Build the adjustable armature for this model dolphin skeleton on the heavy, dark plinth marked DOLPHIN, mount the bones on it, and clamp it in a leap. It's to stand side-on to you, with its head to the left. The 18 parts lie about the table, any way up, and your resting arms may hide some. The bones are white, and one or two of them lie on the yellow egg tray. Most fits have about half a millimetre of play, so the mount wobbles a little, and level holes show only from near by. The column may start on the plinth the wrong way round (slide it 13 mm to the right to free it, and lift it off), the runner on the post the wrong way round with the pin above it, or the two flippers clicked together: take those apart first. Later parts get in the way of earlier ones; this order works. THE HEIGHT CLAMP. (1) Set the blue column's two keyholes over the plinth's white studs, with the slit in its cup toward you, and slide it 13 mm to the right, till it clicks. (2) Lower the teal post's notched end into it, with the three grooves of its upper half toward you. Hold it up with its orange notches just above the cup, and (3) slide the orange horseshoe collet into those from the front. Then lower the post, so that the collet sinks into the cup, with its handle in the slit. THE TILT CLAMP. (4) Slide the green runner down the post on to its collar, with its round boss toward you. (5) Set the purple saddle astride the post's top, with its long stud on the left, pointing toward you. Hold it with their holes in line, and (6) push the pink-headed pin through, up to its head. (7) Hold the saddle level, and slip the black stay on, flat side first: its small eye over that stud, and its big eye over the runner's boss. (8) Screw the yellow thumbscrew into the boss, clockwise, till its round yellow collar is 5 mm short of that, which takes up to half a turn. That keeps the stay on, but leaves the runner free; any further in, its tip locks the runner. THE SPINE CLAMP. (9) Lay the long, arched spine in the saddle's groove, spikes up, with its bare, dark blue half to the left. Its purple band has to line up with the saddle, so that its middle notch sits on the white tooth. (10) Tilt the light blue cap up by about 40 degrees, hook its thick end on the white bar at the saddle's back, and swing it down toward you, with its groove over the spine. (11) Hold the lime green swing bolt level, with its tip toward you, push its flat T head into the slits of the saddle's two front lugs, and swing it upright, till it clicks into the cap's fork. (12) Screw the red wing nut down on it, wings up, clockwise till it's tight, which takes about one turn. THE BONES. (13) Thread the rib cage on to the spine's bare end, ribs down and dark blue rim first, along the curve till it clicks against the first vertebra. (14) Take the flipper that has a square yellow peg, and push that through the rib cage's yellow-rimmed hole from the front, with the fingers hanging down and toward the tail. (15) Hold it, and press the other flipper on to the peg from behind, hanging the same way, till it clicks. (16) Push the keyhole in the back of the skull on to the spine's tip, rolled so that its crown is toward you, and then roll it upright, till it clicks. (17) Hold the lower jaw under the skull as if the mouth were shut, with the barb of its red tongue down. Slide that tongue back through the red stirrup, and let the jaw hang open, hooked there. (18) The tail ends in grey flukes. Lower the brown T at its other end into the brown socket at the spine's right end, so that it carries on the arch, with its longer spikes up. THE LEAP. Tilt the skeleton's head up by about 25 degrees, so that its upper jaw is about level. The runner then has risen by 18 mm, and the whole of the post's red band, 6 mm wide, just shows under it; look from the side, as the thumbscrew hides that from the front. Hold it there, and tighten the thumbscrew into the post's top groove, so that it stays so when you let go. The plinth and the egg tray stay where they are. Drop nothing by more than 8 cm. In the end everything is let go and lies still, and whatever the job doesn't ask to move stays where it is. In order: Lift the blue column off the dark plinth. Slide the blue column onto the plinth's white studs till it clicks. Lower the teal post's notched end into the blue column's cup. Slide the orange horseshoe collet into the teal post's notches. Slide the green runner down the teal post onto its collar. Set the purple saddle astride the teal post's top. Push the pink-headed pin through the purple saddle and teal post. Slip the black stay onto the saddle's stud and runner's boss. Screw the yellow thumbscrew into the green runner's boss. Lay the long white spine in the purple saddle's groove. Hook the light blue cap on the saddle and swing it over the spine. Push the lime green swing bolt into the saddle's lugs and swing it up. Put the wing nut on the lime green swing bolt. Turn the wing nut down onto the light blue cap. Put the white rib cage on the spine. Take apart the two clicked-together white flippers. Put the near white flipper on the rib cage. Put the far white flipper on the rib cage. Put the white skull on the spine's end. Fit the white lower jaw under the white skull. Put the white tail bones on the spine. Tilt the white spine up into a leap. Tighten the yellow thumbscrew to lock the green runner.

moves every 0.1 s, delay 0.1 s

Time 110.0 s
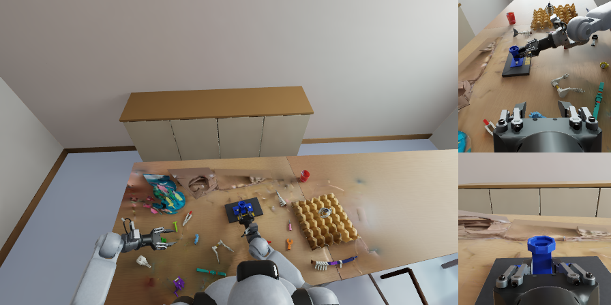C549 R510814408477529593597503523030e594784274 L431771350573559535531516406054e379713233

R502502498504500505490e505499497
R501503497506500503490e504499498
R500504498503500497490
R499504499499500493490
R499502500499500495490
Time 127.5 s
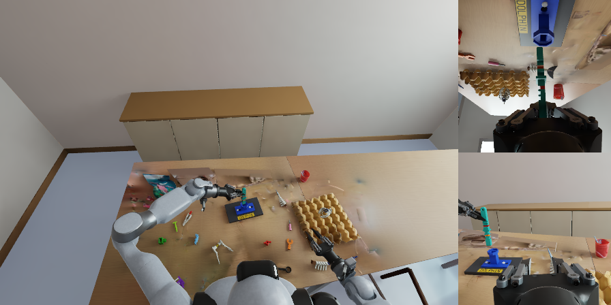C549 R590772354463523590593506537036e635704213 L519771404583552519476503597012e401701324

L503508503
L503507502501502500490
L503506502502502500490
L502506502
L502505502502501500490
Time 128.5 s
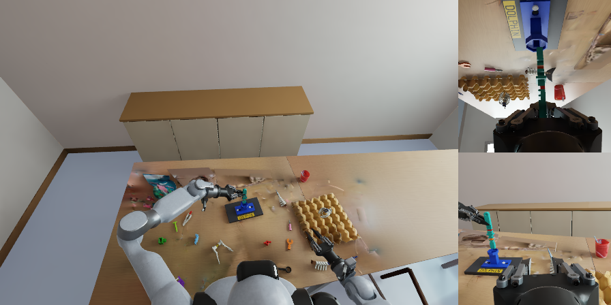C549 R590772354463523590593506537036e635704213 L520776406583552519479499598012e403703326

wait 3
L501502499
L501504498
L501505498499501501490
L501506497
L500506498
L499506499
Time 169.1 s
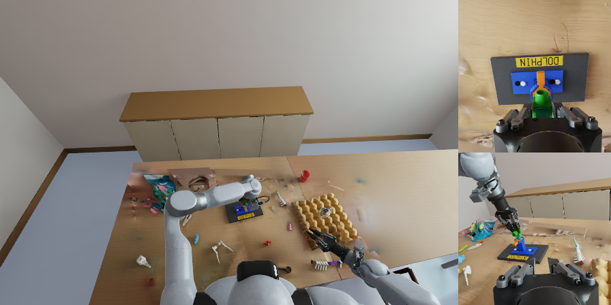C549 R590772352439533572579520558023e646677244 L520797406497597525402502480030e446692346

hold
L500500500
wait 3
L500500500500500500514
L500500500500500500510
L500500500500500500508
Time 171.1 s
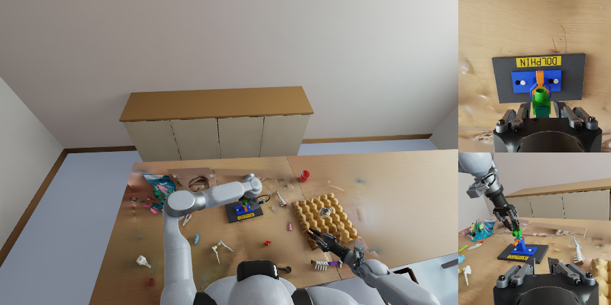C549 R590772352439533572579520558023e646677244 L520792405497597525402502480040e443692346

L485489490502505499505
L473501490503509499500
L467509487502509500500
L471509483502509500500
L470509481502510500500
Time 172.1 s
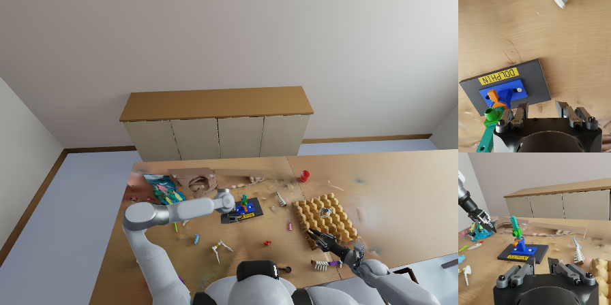C549 R590772352439533572579520558023e646677244 L494792392507594535400505507045e410690331

L485506481500505500500
L480505479502508499500
L472509471502508499500
L485506480501505500500e479509479
L487506479500505500500e480510478
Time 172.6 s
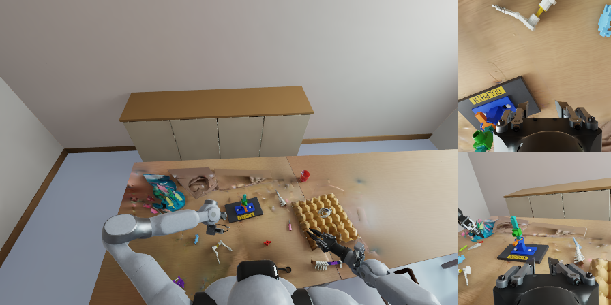C549 R590772352439533572579520558023e646677244 L483795382512592537402505518045e396691319

L483506476502507499500
L476509470501507499500
L486507478500505499500
L487506479501504499500
L482506475502506499500
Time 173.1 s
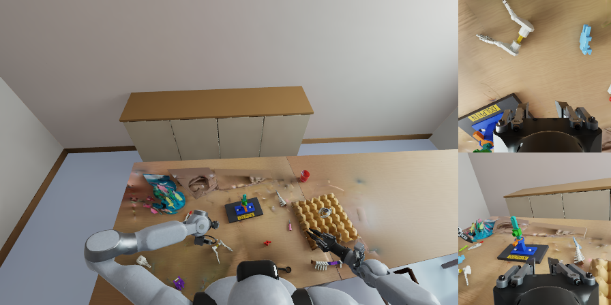C549 R590772352439533572579520558023e646677244 L475797373516591538404505528045e386695305

L477509467500507500500
L487506478500504500500
L488504480501504499500
L484505475502507499500
L478508467501506499500
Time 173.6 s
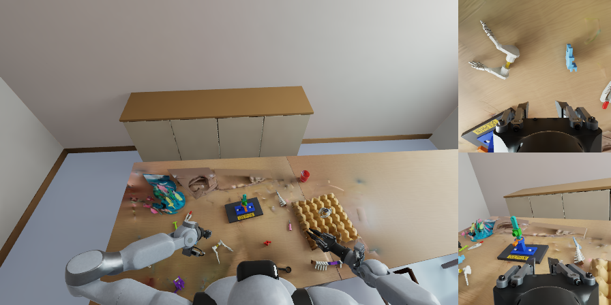C549 R590772352439533572579520558023e646677244 L465799362521589540408504538045e378697287

L488505479500504499500
L488505479500504499500
L484504475501506499500
L479507467501505499500
L489504480501503499500
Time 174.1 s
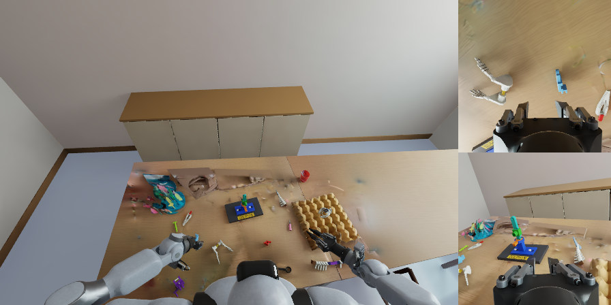C549 R590772352439533572579520558023e646677244 L456802350525588540412504547045e374700263

L490506477500503499500
L485505473501506500500
L480508466500505499500
L489504480e506492471
L489504480501503499500e507485476
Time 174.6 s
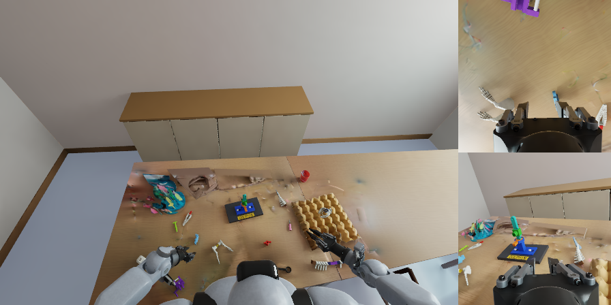C549 R590772352439533572579520558023e646677244 L448804338529587539416504554045e376702239

L485504474502506500500
L480507466500505500500
L488504481
L487504480501502499500
L486504473502505499500e513477478
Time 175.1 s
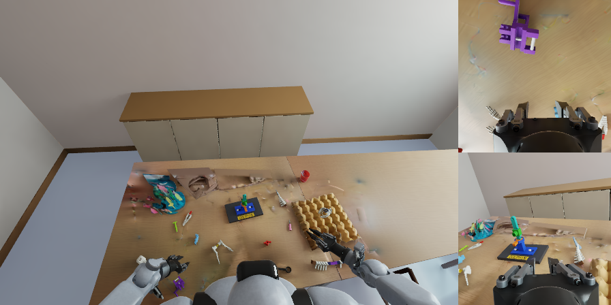C549 R590772352439533572579520558023e646677244 L441806327533586539421503561045e381696225

L479508465500505500500e514472479
L487505478500503500500
L487504479500502500500
L488504472501504500500
L482507465501504500500
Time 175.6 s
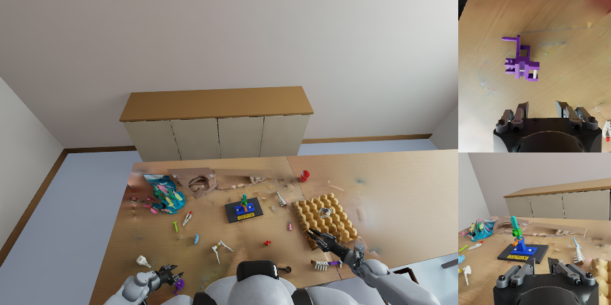C549 R590772352439533572579520558023e646677244 L433807314537584539427501568045e387686216

L489505477e507483495
L489505478499502500500e505483499
L490503476500504500500
L487505474500503500500
L490504478500502499500
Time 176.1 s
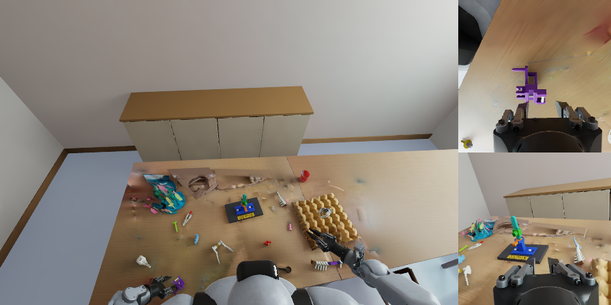C549 R590772352439533572579520558023e646677244 L428809303540584538430500572045e391680212

L492503483500502500500
L496507489e498493506
L500510493500501499500e493496511
L503510494
L500508495
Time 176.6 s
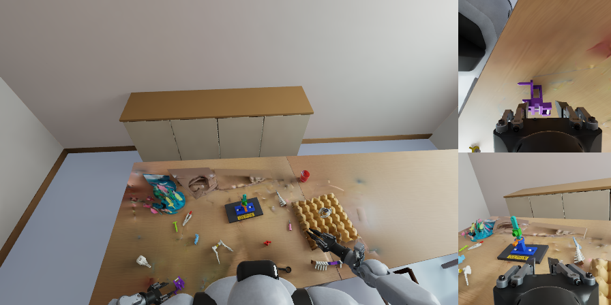C549 R590772352439533572579520558023e646677244 L425812297541583538432500574045e392677212

L502507496500501500500
L501507497
L502506497
L501506497500502500500
L502504498e495498508
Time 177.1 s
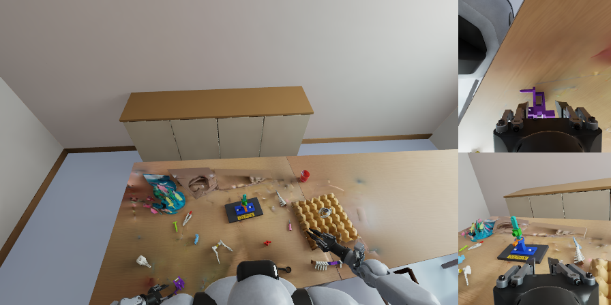C549 R590772352439533572579520558023e646677244 L425815296541583537433500574045e390678214

Le497497507
hold
hold
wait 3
L505506504501500499500
L509511507501500498500
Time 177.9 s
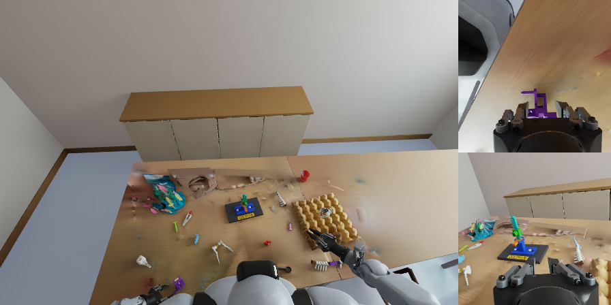C549 R590772352439533572579520558023e646677244 L426816296542583537434500575045e389678217

L508509505
L506508504
L505509504
L505509504
L502505502500500499500e494501511
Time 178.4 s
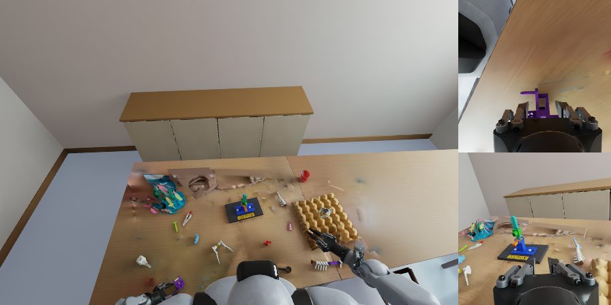C549 R590772352439533572579520558023e646677244 L430821299543582538434500575045e385682221

L502504502e495500511
L501506501
L502506502
L502506501
L502505503
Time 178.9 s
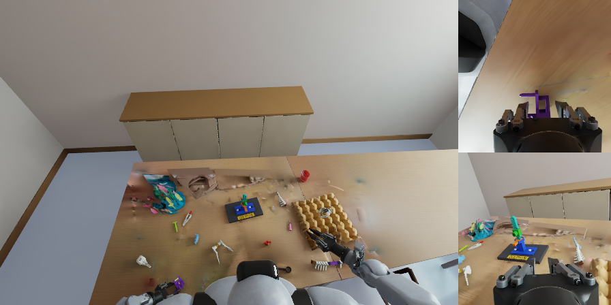C549 R590772352439533572579520558023e646677244 L431823300544581538434501575045e383683226

L501504502
L500502501500499500460
L500501500500499500460
L500500500500500500466
L500500500500500500478
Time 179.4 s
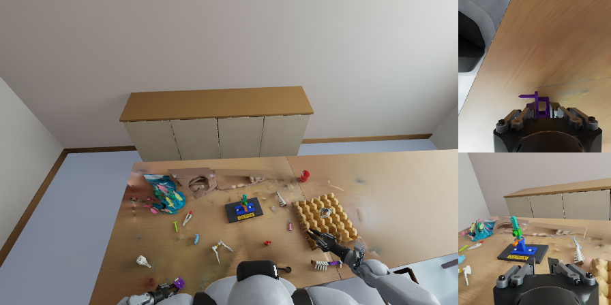C549 R590772352439533572579520558023e646677244 L431824300544581538434501575022e382684227

L500500500500500500478
L500500500500500501478
hold
hold
hold
hold
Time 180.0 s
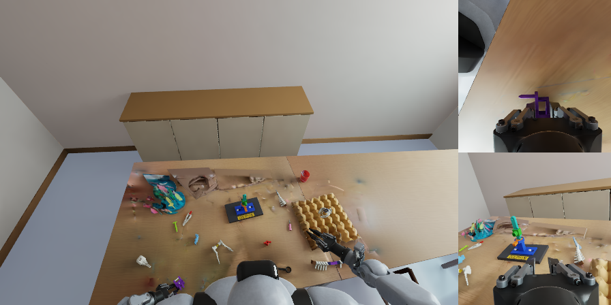C549 R590772352439533572579520558023e646677244 L431824300544582538434501575022e383683226

L500489500
L500478500
L504472506
L507472509501501499490
L515478518501503499490e500493504
L519484525501503499490e492500515
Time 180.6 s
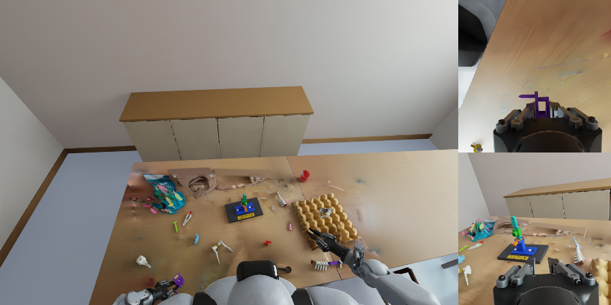C549 R590772352439533572579520558023e646677244 L433814302544582537434501575022e386680221

L526486529501505498490
L524487528501505499490
L524486529502505499490
L525485529502504498490
L516490519501503499490
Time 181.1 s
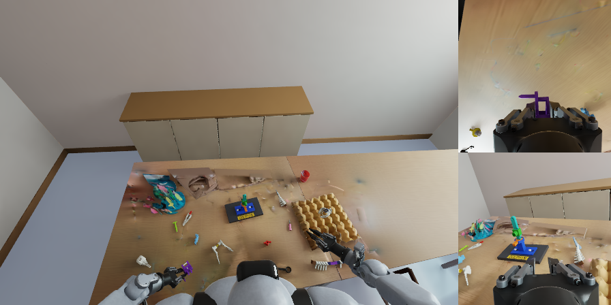C549 R590772352439533572579520558023e646677244 L444808315548581535439502580022e382683228

L515490519501503499490e493506516
L519489523501503499490e491508521
L524487528501504499490
L515492517501503499490
L515490518501503499490
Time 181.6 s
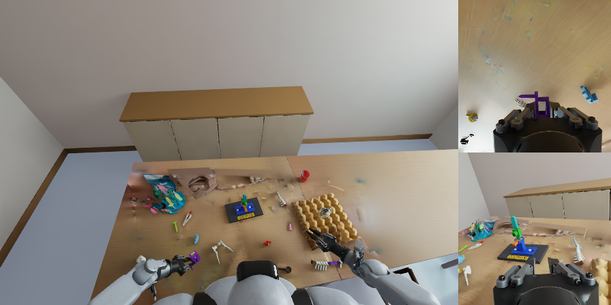C549 R590772352439533572579520558023e646677244 L452803326551580533443502582022e378689237

L519489523500503499490
L523485530502505499490
L513491519502503499490
L513491519501502499490
L517490524500503499490
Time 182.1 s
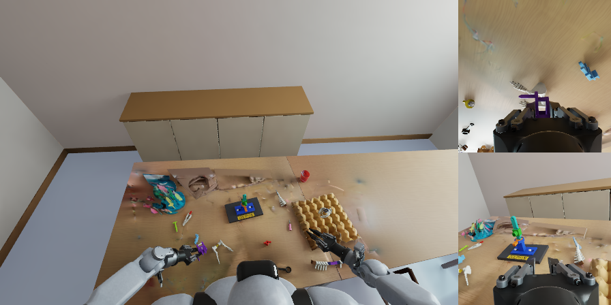C549 R590772352439533572579520558023e646677244 L460798335554579530448502585022e375694246

L523486531502504499490
L512491520
L513491519501503499490
L517490523500503499490
L522486530502504499490
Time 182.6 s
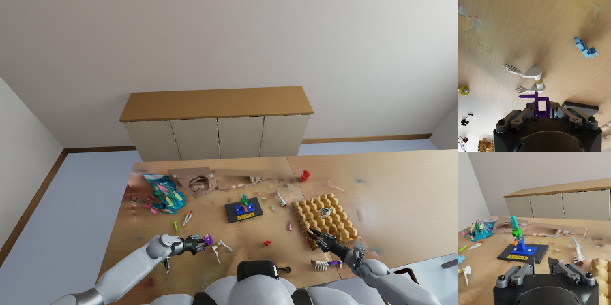C549 R590772352439533572579520558023e646677244 L469794345556578528453503588022e374700257

L513491519
L513491520501502499490
L517490524500503499490
L522486530501504499490
L512491519
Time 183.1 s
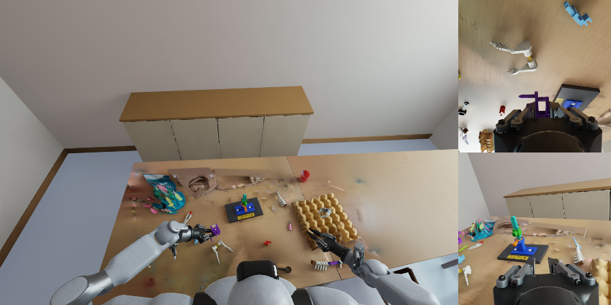C549 R590772352439533572579520558023e646677244 L478789356559577525458503591022e374705271

L513491519501502499490e504511519
L518490524501503499490e506514526
L523486530502504498490
L512492519
L512491520501502499490
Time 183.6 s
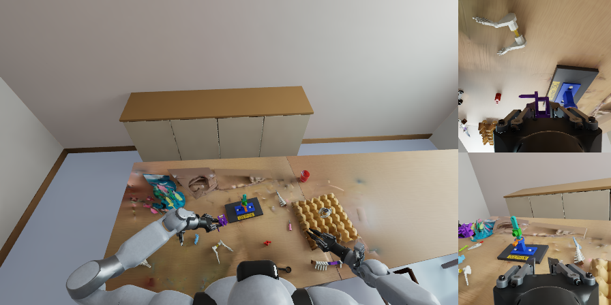C549 R590772352439533572579520558023e646677244 L487783367562575523463502593022e378711286

L517490524500503499490
L522486530501503499490
L512491520
L513491519501502499490
L517489524500503499490e513493529
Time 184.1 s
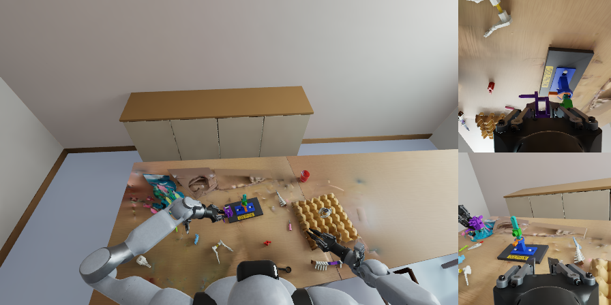C549 R590772352439533572579520558023e646677244 L494779376564575520467502594022e382712297

L522486530501504499490e517491535
L511491520
L512493519501502500490
L517491524500503499490
L523487529501503499490
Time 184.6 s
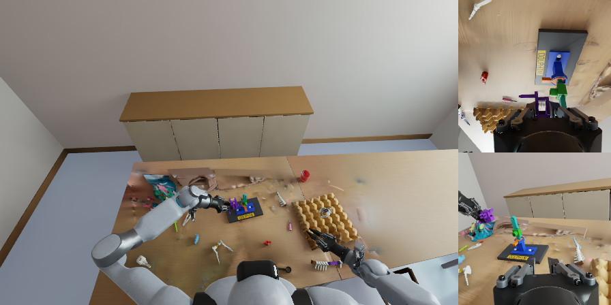C549 R590772352439533572579520558023e646677244 L503775386565574517473502596022e388710309

L511491521e512489518
L512491518501502499490e513487518
L514492521500503499490
L517491522
L512492520501501500490
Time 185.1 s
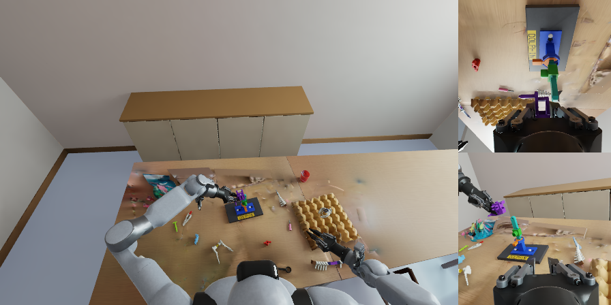C549 R590772352439533572579520558023e646677244 L511770396567572514477502597022e397707320

L508494513
L506500510501501499490
L505506508e507493507
L504509506e507492507
L502507505500501501490
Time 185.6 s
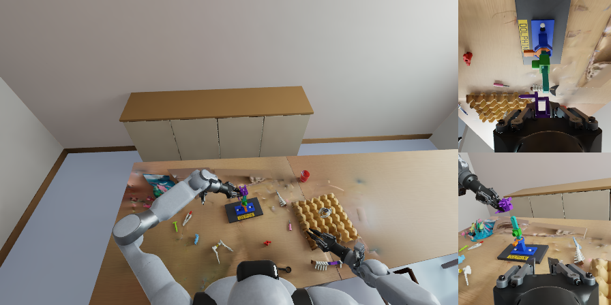C549 R590772352439533572579520558023e646677244 L515770402568572514479502598022e401705325

L503504505
L503504505
L503504505
L503505504
L503504503500501499490
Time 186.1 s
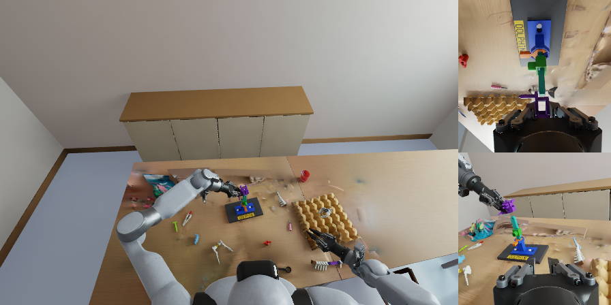C549 R590772352439533572579520558023e646677244 L516772404568572513479502598022e404705327

L502503501
L501502501
Le501496501
hold
hold
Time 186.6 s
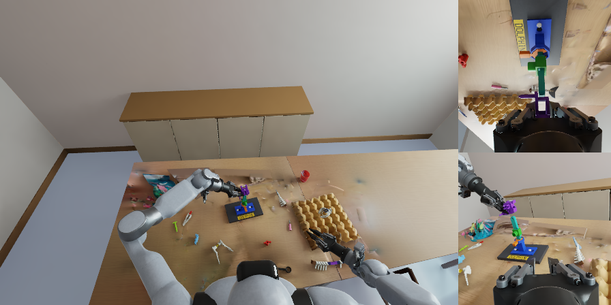C549 R590772352439533572579520558023e646677244 L517773404569572512480502598022e405705327

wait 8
L500502500
L500505500
L500507500
L500509500501499500490
L500507500
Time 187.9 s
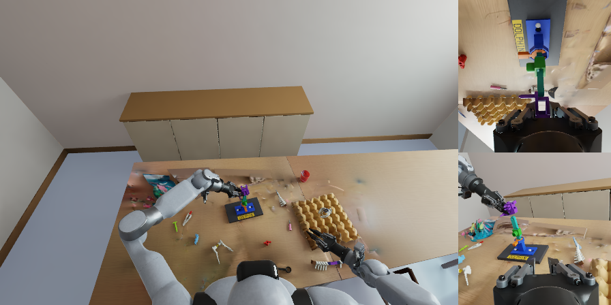C549 R590772352439533572579520558023e646677244 L517774405569571513480501598022e405705328

L500504497
L499501498
hold
hold
hold
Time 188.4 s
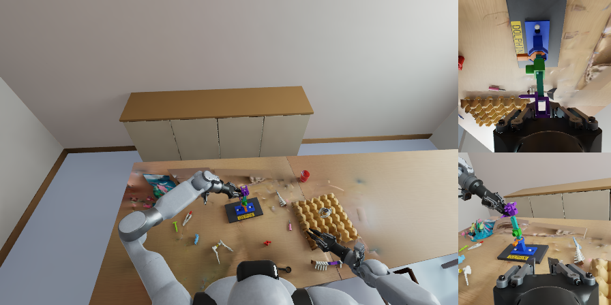C549 R590772352439533572579520558023e646677244 L517775405569571514479501598022e404706327

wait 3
L500502500
L500504499
L500506499
L500507500
L500508500
L500508500
L500507500
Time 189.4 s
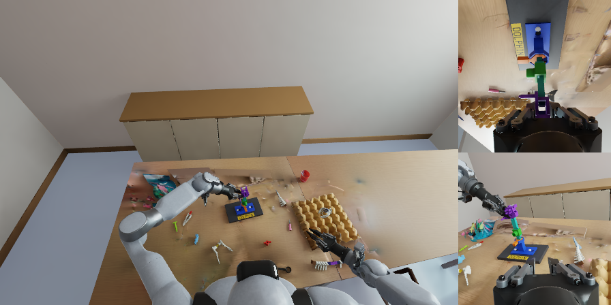C549 R590772352439533572579520558023e646677244 L517778404569571514479500598022e404707327

L500507500
L500505500
L500506500
L500506501
L500508500
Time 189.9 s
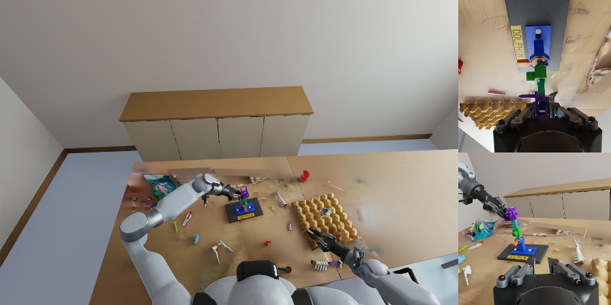C549 R590772352439533572579520558023e646677244 L517781404569571514479501598022e405708327

L500506500
L500503500
hold
hold
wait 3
R498510504495504498512
